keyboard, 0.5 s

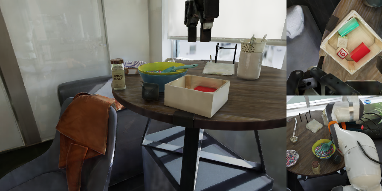R 131 45 444, 2 100 -8, -6 9 99, 88. Camera 215, -2 37 93, 100 5 0

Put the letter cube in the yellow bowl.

> w2
